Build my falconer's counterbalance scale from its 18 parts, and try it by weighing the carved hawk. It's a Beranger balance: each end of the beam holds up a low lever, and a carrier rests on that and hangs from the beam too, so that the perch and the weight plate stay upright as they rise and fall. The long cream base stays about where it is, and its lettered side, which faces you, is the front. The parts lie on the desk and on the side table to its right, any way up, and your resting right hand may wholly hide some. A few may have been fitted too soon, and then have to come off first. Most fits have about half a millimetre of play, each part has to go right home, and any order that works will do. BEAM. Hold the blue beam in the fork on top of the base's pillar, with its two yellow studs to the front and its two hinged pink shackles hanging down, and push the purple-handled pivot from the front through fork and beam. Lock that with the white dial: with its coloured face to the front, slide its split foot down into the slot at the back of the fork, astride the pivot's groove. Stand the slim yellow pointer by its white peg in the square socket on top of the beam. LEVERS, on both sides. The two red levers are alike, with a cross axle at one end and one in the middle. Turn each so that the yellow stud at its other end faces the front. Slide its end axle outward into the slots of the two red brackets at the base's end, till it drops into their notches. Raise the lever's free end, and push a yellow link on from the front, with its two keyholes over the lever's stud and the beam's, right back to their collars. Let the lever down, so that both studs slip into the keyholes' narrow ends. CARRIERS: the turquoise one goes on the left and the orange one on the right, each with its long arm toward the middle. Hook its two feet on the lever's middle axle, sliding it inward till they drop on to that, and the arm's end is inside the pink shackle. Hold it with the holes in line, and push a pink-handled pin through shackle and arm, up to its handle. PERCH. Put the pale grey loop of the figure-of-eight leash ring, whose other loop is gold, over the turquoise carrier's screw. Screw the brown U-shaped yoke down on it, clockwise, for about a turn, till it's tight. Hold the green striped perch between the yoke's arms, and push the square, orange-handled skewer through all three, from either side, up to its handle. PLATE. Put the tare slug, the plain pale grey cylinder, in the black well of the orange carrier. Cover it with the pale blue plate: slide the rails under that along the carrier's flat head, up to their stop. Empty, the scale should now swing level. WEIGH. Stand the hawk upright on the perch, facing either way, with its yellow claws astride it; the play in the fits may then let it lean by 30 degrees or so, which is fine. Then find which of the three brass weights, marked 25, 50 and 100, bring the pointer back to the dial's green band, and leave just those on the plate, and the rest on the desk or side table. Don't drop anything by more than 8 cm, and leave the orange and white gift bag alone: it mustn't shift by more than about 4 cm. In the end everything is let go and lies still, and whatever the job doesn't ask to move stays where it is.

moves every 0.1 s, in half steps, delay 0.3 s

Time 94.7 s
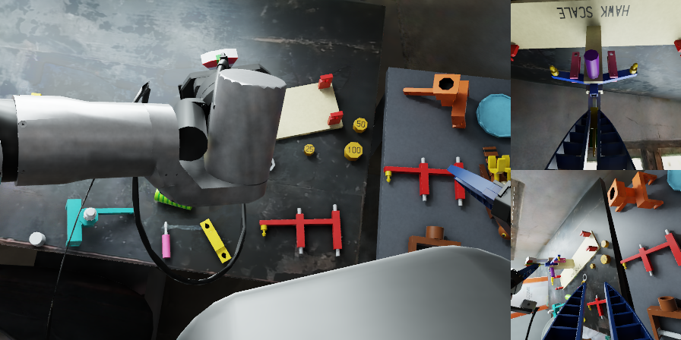C573 R570680306449556565559578479024e609627195 L489679343487577562402500479009e444595279

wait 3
L500502500
hold
L501504498
L498508499
L498510499
L498512499
L500512500
L498512499
L498510499
L498510499
L498510499
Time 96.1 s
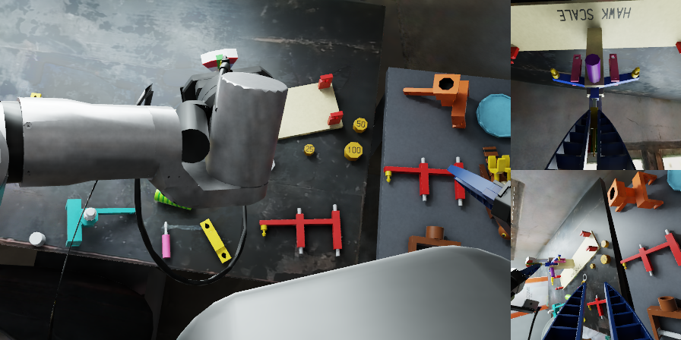C573 R570680306449556565559578479024e609627195 L489681343487577562402500480009e444596279

L498510499
L498510499
L498512499
L498508499
L498506499
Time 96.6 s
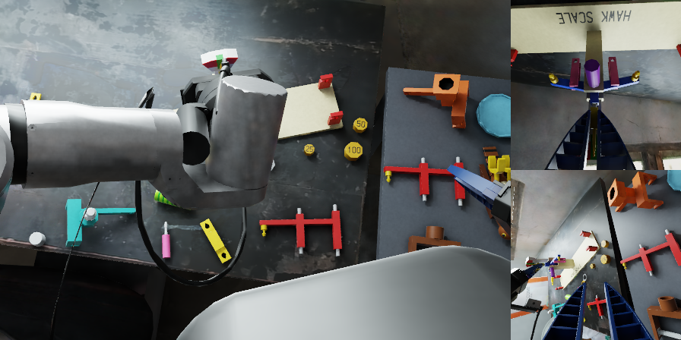C573 R570680306449556565559578479024e609627195 L489683343487577562402500480009e444597279

hold
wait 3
L498502499500500500514
L498502499500500500510
L498502499500500500507
hold
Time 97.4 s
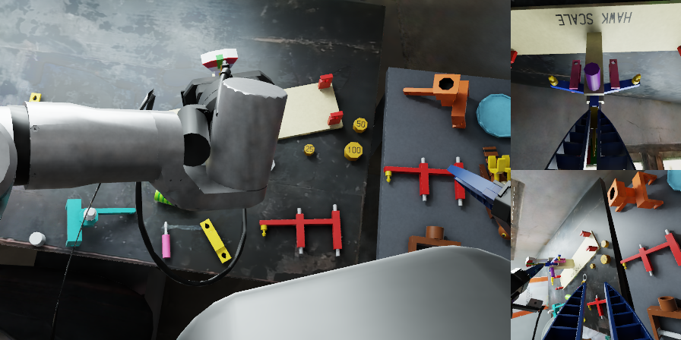C573 R570680306449556565559578479024e609627195 L489684343487577562402500480009e445598279

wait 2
L502490494
L502482486
L506466477
L508454469
L508468482
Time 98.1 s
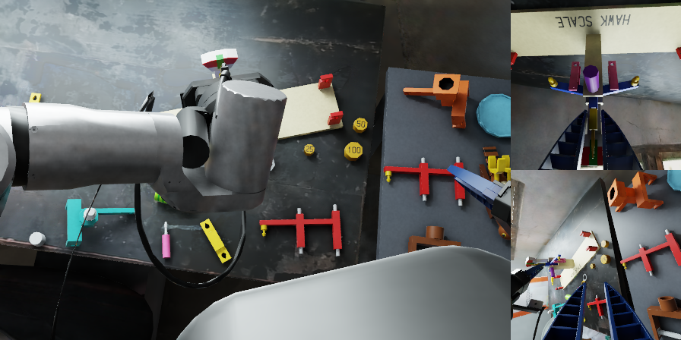C573 R570680306449556565559578479024e609627195 L489683342487577562402500480018e444598279

L504486495
hold
hold
hold
hold
